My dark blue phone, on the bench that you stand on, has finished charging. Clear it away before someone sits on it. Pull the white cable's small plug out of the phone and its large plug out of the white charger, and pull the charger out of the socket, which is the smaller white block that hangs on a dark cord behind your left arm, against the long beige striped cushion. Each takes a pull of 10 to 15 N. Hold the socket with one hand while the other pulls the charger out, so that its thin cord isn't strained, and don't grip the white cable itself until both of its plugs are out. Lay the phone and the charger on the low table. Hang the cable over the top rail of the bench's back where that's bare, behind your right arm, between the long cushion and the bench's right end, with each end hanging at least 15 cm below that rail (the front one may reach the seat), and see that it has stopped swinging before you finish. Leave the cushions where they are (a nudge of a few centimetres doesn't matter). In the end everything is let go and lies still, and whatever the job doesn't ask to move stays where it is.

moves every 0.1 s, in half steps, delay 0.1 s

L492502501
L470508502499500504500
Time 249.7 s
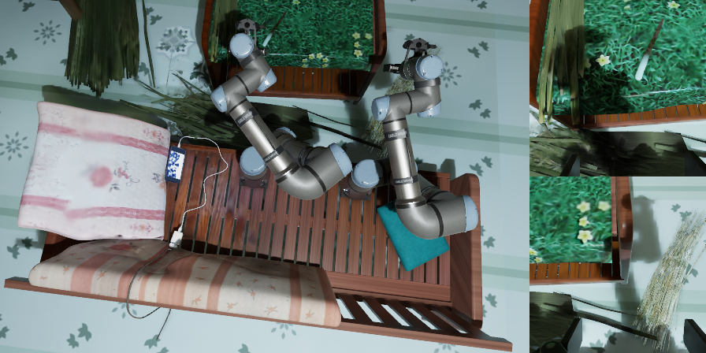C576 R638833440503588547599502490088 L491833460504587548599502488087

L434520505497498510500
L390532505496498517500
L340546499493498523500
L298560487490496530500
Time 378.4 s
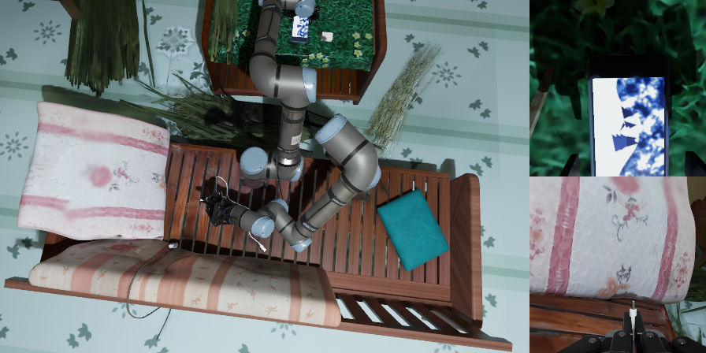C576 R443873320420544542523458588006 L550883529499600501599501487088

L500490500
L500492500
L500494500
L500496500
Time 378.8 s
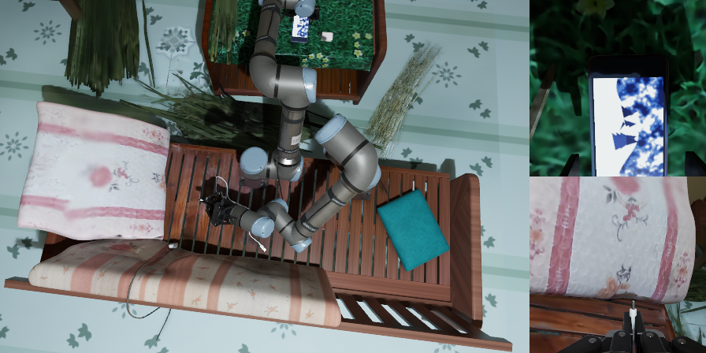C576 R443873320420544542523458588006 L550882529499600501599501487088

L498498500
hold
hold
hold
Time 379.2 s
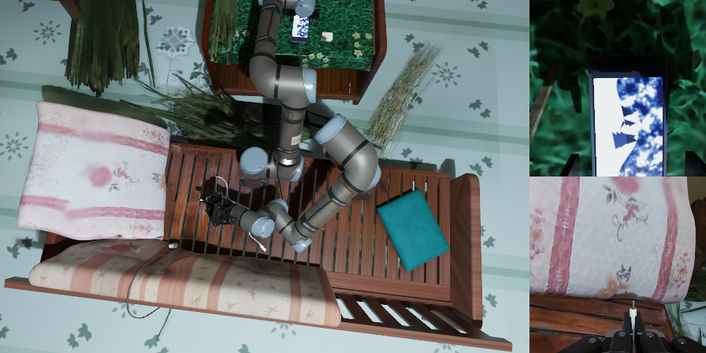C576 R443873320420544542523458588006 L550882529499600501599501487088

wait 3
R507490489498496500495
R523462465492490501495
R549420429486480502495
R587372394478468503495
R625332366470456502495
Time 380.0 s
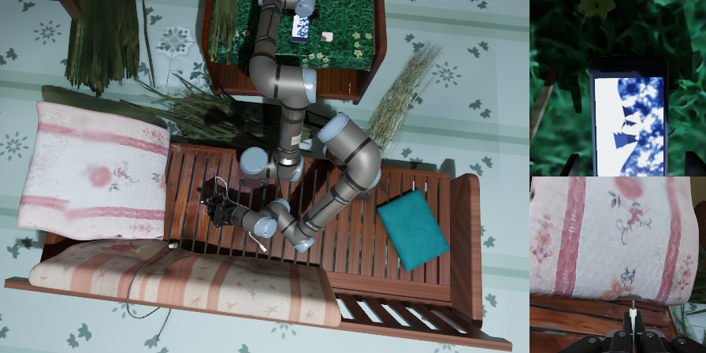C576 R447867315418545536519462590006 L550882529499600501599501487088

R610360390474462501495
R642344384470454500495
R671336388466448499495
R642368414472458500495
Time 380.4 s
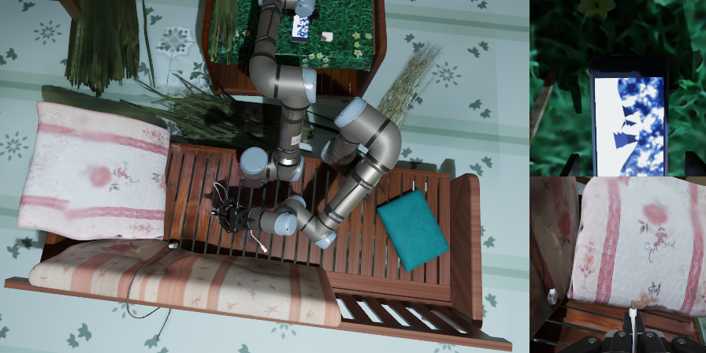C576 R462848300413547515502473596006 L550882529499600501599501487088

R669360419469452498495
R685364433467448496495
R702368445465444497495
R703380461467444494495
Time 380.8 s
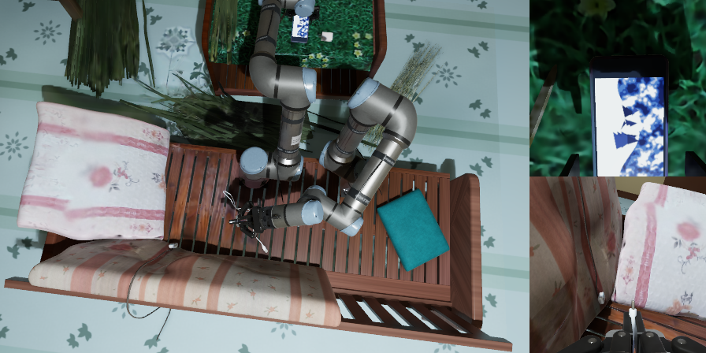C576 R483831290413548490482486597006 L550882529499600501599501487088

R680404476471450496495
R638432490477460495495
R590458496485474496495
R552478499492484497495
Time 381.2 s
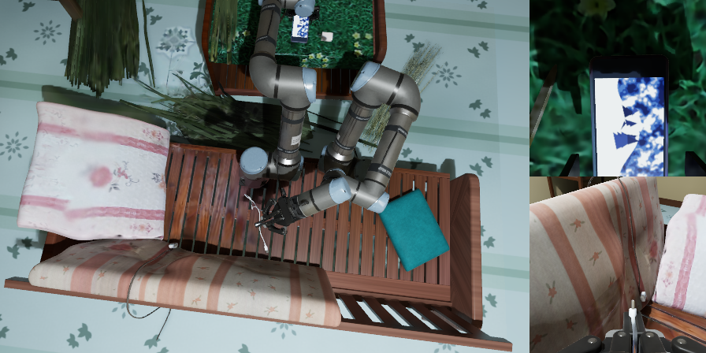C576 R503819287418547468463498593006 L550882529499600501599501487088

R528490500496492499495
R514496500
R506498501
hold
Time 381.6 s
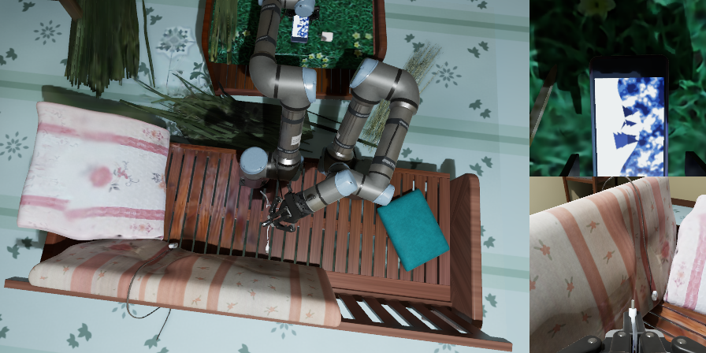C576 R506818287419547464460500592006 L550882529499600501599501487088

hold
hold
hold
hold
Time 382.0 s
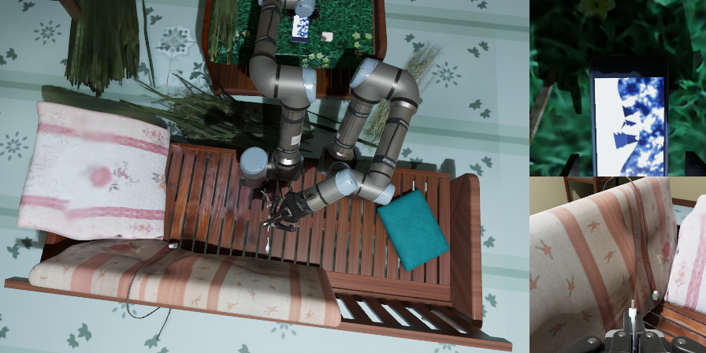C576 R506818287419547464459500591006 L550882529499600501599501487088

hold
hold
R504496487500498500495
R518486453502490498495
R543468399503480494495
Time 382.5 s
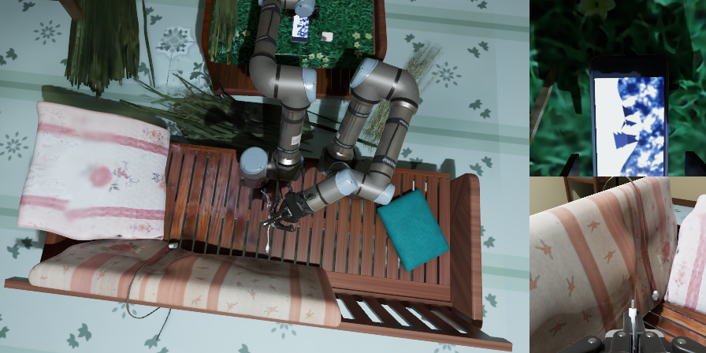C576 R506818286420547464459500591006 L550882529499600501599501487088

R579446338505466489495
R626426279508454485495
R610438314506460487495
R655426285510452485495
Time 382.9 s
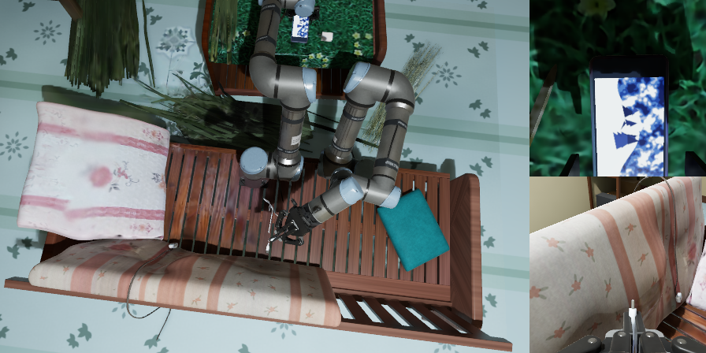C576 R516812267428552454446500584006 L550882529499600501599501487088

R622444342509464489495
R676430309512454484495
R640446356509464489495
R705432325512452486495
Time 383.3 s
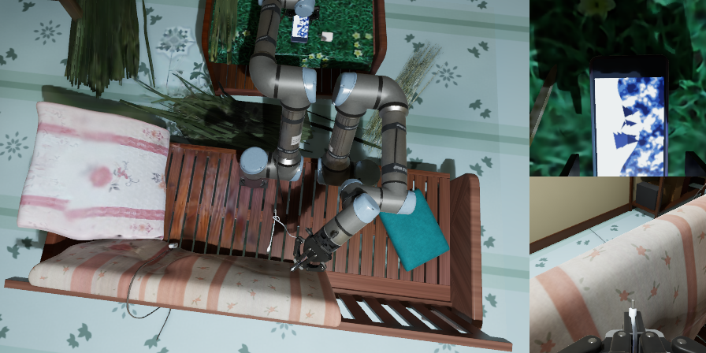C576 R533804245440558445433500574006 L550882529499600501599501487088

R664446367511462488495
R732432346514450486495
R684448384513462490495
R753436373517450488495
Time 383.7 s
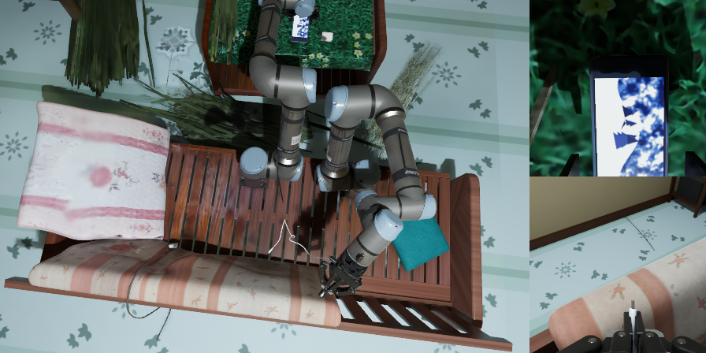C576 R556797227454563438420500560006 L550882529499600501599501487088

R700450409513462490495
R764440406519450489495
R705454434513462492495
R764446440519452491495
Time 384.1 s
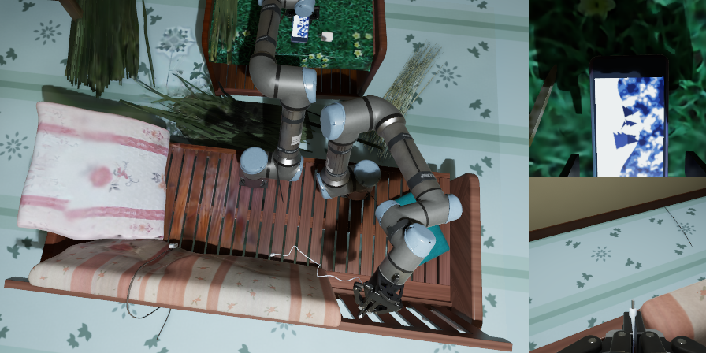C576 R583791215468569435411500545006 L550882529499600501599501487088

R705460460513464494495
R753452472519456493495
R782450492522452495495
R730460499518462496495
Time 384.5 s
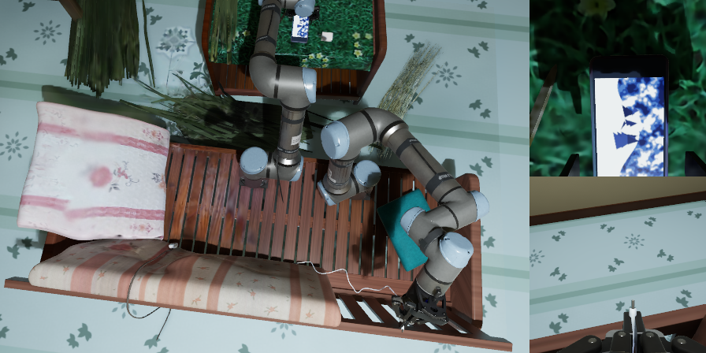C576 R607786210479574436405500531006 L550882529499600501599501487088

R743460518518460496495
R726466530518462498495
R707470539516464498495
R666476536514470498495
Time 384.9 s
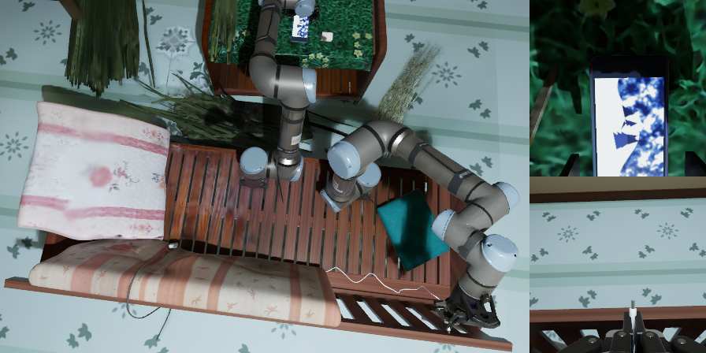C576 R640781212493580440401500512006 L550882529499600501599501487088

R613484527508480499495
R567490517506488499495
R536494509502494500495
R517496506
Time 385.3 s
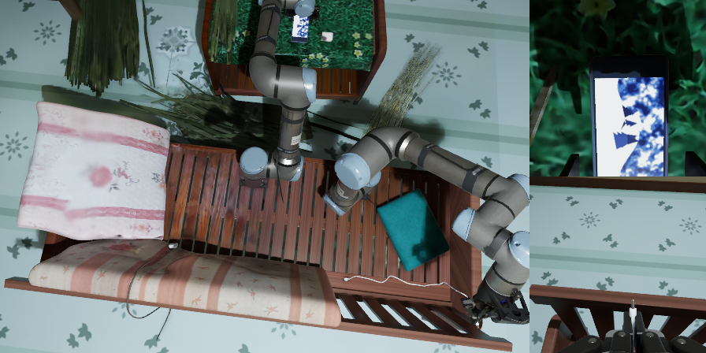C576 R652780215498582442400500504006 L550882529499600501599501487088

R508496503
R504498501
hold
hold
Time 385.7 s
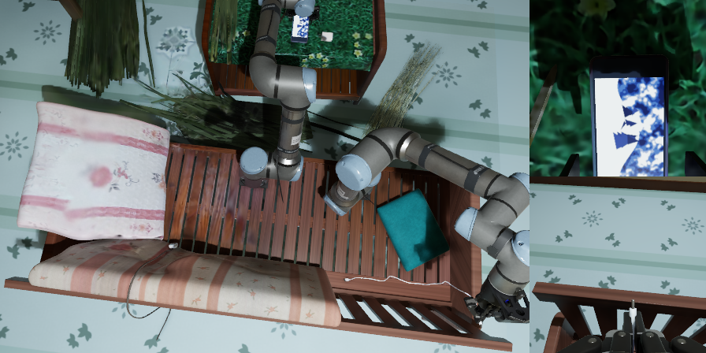C576 R654779215498582443400500503006 L550882529499600501599501487088

hold
hold
hold
hold
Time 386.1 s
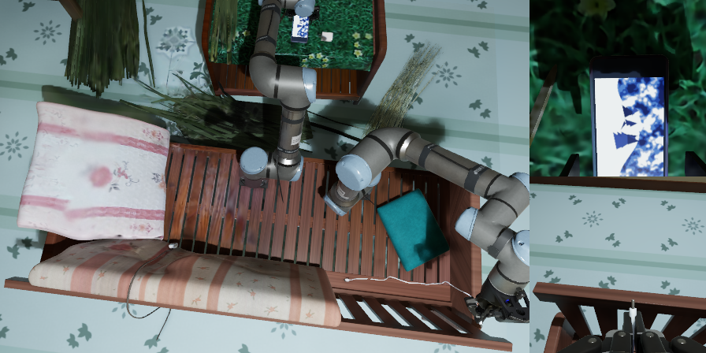C576 R654779215498582443400500503006 L550882529499600501599501487088

hold
hold
hold
hold
